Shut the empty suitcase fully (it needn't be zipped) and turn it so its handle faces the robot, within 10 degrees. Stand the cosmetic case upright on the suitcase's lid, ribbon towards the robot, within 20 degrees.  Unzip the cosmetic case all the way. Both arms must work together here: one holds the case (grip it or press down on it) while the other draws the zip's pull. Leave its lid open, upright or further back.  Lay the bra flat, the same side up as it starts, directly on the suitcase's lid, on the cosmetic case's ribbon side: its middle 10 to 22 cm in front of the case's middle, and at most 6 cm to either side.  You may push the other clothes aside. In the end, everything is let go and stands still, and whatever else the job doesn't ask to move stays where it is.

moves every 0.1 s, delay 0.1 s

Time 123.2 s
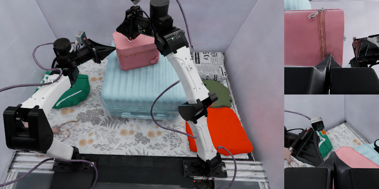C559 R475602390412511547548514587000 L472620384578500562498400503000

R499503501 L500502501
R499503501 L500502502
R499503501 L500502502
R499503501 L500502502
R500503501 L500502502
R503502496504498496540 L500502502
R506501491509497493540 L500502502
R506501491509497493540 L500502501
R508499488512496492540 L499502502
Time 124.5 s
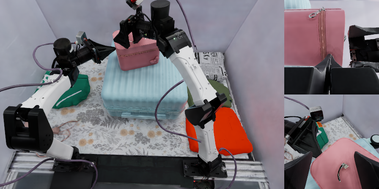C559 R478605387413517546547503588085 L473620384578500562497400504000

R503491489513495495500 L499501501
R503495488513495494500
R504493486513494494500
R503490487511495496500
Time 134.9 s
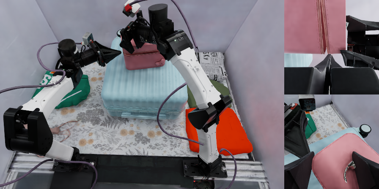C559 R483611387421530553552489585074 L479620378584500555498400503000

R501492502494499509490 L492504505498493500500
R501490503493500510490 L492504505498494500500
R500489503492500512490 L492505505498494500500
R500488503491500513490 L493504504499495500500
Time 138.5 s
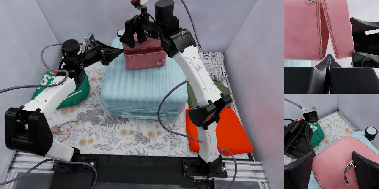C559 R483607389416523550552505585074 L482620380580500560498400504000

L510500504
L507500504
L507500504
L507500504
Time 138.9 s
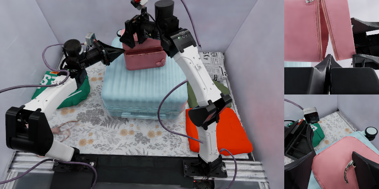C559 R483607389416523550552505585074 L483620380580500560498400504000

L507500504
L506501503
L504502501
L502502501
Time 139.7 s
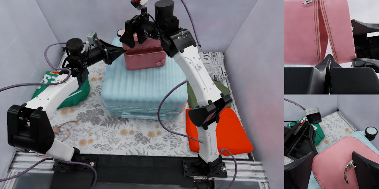C559 R483607389416523550552505585074 L485619381580500560498400504000

hold
hold
R501499500500500500516
R501499500500500500516
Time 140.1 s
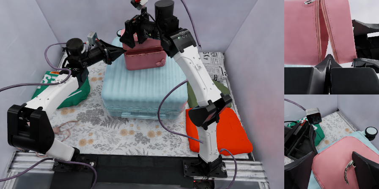C559 R483607389416523550552505585074 L485620381580501560498400504000

R500499500500500500516
R500496501 L500498499
R500495502 L500495498
R500495502 L500494498
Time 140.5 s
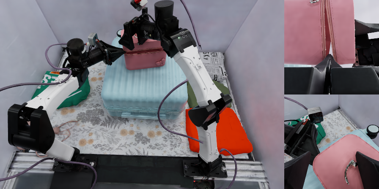C559 R483608388416524549552507585088 L485621382580503560498400507000

R500495502 L500495498
R500495502 L500495498
R500495502 L500495498
R508490498 L500495498
R515486494502501502500 L500495498
R527483486503501502500 L500495498
R537481479504501502500 L499496499
R534481479505500502500 L499496499
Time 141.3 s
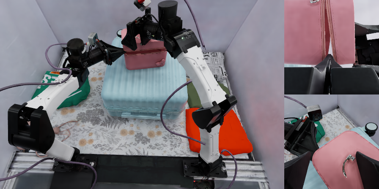C559 R488608386417525550554507584088 L485621382580502560498400506000

R533482478506499502500 L500493500501499500500
R529484479507497502500 L502490502501498500500
R531489477507496501500 L503488503500497500500
R522486483508496502500 L503488503500497500500
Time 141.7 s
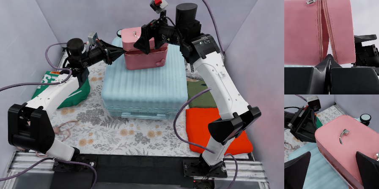C559 R501605378419525553557507582088 L485620382580501560498400504000

R524485481508496501500 L502485506500496500500
R525487480508497501500 L500483508500495500500
R530493478507497500500 L500482510499495499500
R523495483505497500500 L499485509499495499500
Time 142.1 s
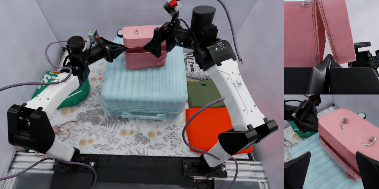C559 R510602372420523555558505582089 L487616383579499562497400502000

R525499486504501499500 L497485513500494498500
R526505488502505497500 L497488517499494498500
R531515489499508496500 L497489519498494498500
R537514490499512496500 L496489525499495497500
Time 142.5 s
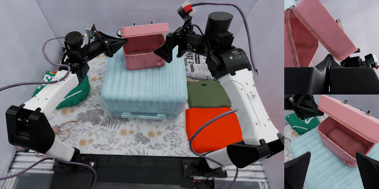C559 R520602367422523559561504579089 L486608384576494565495400497000

R540514492499514495500 L496495530498495496500
R539516494499515495500 L495502533496496496500
R540518495498515494500 L493506536496496497500
R542521496497516494500 L492507538496496497500
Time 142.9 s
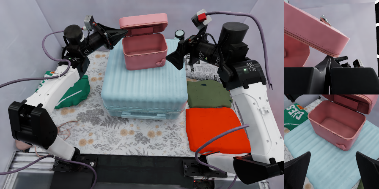C559 R532605362432526569572504570089 L486602389574488566491401492000

R541521496497516494500 L492507537496497498500
R542521496497516494500 L489510537495497498500
R542521495496516494500 L488513537495498499500
R541520496496515494500 L488515535494499499500
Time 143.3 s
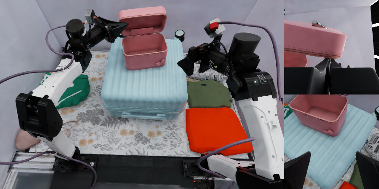C559 R545610359446531578583504556089 L486599397573484566488401489000

R541521495496516494500 L490518533494500500500
R541523495496516494500 L491520531493501500500
R540522495496515494500 L492520528493502501500
R528516498497510495500 L492521529493504501500
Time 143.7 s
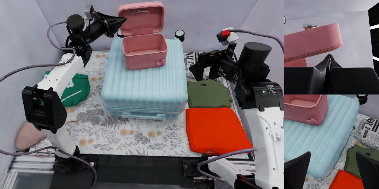C559 R558614355462537585592503540089 L485598404572482567487402488000

R515510502498505496500 L491523531493505501500
R504508505499500497500 L485525516491504502500
R501507506499499497500 L480527500490503502500
R501506507500499497500 L475524485489502503500
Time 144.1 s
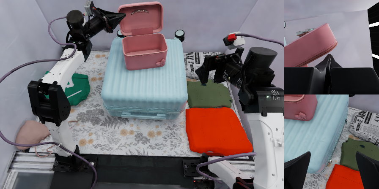C559 R563616353469539587594502533089 L483599410574482565487402488000

R501506507 L473519475490501503500
R500505507 L472509465492500503500
R500503506 L472508459493498503500
R499501506 L478511469493498503500
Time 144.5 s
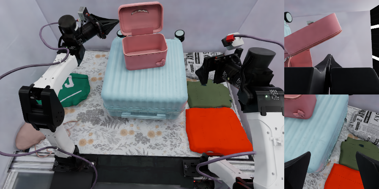C559 R563618354469540586594501533089 L476601403574486566488401492000

R499499504 L480518470491496503500
R499497502 L480525472490495504500
R499496501 L478534470487493504500
R499497501 L475530467488491505500
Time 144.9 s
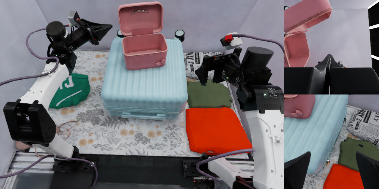C559 R564618355469541586594500534089 L470600391572487568489401492000

R499498500 L475526466489490505500
L475528470489490504500
L480530483489492503500
L481533490488492503500
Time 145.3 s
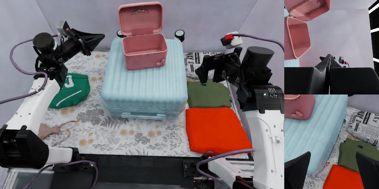C559 R564618355469540586594500534089 L464599377568488572492401491000

L483536495486493503500
L483537495486493503500
L485532494487493502500
L487530496488494502500
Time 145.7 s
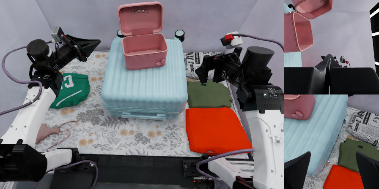C559 R564618355469540586594500534089 L461601372565491576494400493000

L488530499488495502500
L487532501488495502500
L487533502488495502500
L488532501488495502500
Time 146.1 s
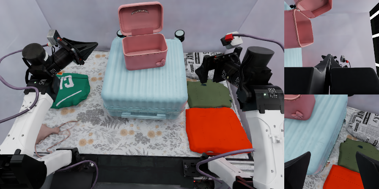C559 R564618355469540586594500534089 L459601368563492577495400493000

L489530501488495502500
L491529504489496501500
L491530507489497501500
L492531509488497501500
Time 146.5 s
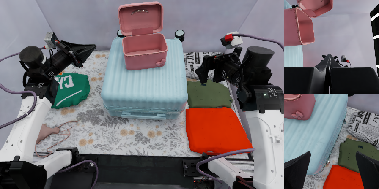C559 R564618355469540586594500534089 L458601366562492578496400493000

L492530510489497501500
L493529510489497501500
L493529510489497501500
L494526509490498501500
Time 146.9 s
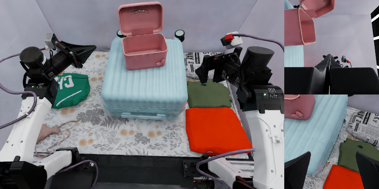C559 R564618355469540586594500534089 L457603366561494579496400495000

L495521507492498500500
L498514505494499500500
L500507502497500500500
hold
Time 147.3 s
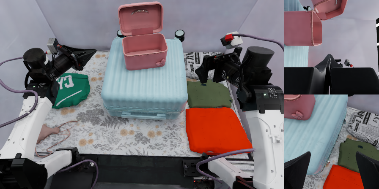C559 R564618355469540586594500534089 L456609369559501581497400503000

L501497500
L501495499
L501495499
L501495499
L501495499
L500495499
L500495500
L500495500
L500495500
L500495500
L500495499
L500496499
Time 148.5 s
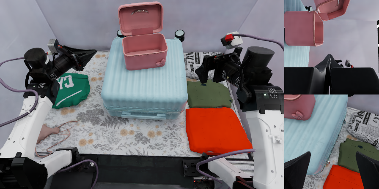C559 R564618355469540587594500534089 L456610369559502581497400504000

L500497499
L500498499
hold
hold
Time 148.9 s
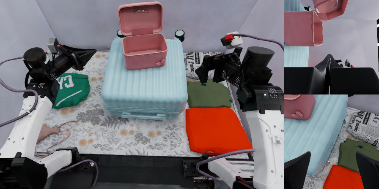C559 R564618355469540587594500534089 L456609369559501581497400503000

hold
L492510507495493499518
L484520515489487498518
L476532519484481497535
L472544521480478496520
L477540517482483497514
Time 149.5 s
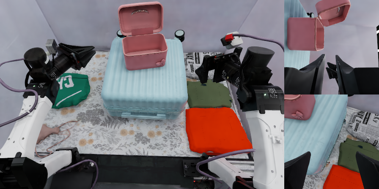C559 R564618355469540586594500534089 L453611372552504585497400507028

L476548514480482497519
L474556513478481497518
L478552510480484497514
L476557508479483497519
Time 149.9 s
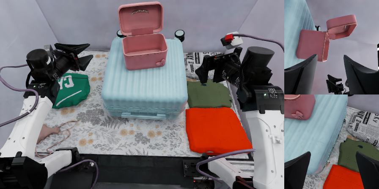C559 R564618355469540586594500534089 L447618376538514591494402517053

L474559506478481498518
L478554505480484498514
L476558502479483499520
L474560500479482500519
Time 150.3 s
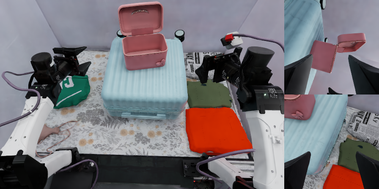C559 R564618355469540586594500534089 L441627378525525594491404528073

L477556498480484500514
L475560495479483500500
L473561493478482501500
L476557492480483501500
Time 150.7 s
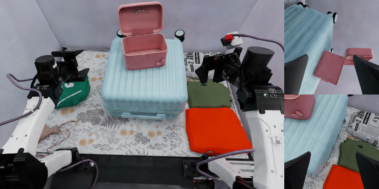C559 R564618355469540586594500534089 L435636379512536592488408538089

L474560489479482502500
L473562486478482502500
L476557485480484502500
L475560482479483503500
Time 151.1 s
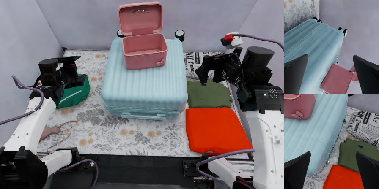C559 R564618355469540586594500534089 L429646378498548588485413547089

L473560478478482504500
L476556479480484504500
L474557475478484505500
L473559471478483506500
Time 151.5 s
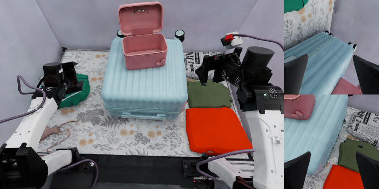C559 R564618355469540586594500534089 L423656376485558580482418555089

L476553472479485505500
L474555468478484506500
L473555465477483508500
L476550466479485507500
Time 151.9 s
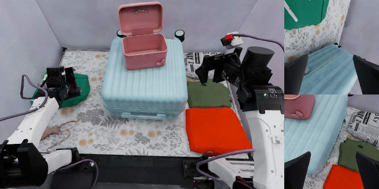C559 R564618355469540586594500534089 L417665372473566570480425563089

L474552461477484508500
L474551458476484510500
L476546461478486509500
L475547456476486510500
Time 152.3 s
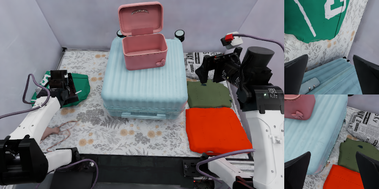C559 R564618355469540586594500534089 L411674367460571558478432569089

L474545452475486512500
L477539455478487510500
L476540450476487512500
L474538446475486514500
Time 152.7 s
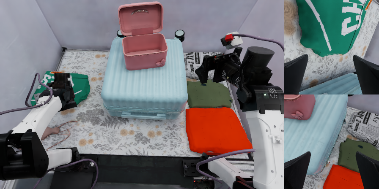C559 R564618355469540586594500534089 L405682361450574544476439576089

L478533451477488512500
L477532447475488514500
L476529444474489515500
L473528437471489518500
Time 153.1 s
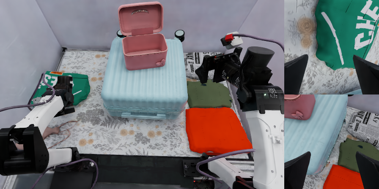C559 R564618355469540586594500534089 L400687354439574529475447581089

L472527433468489520500
L472521432468490522500
L472515432468491523500
L473509433467493523500
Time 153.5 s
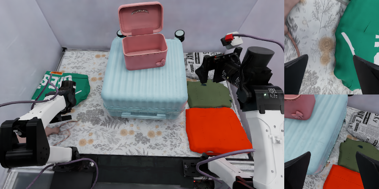C559 R564618355469540586594500534089 L394693343428568511475460588089

L475503436468495523500
L480501447473496519500
L482497449474498518500
L483494454476499518500
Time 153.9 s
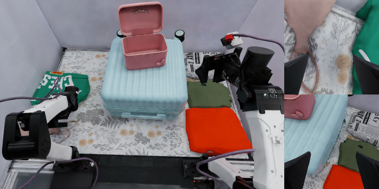C559 R564618355469540586594500534089 L388695334418557496476472593089

L484494455475499517500
L487494459477499515500
L489493462478500514500
L490491464480501513500
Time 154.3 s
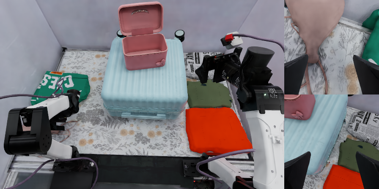C559 R564618355469540586594500534089 L385695329412547489478480595089

L490490465480502513500
L490491466480502512500
L491491467479502512500
L492491468480502511500
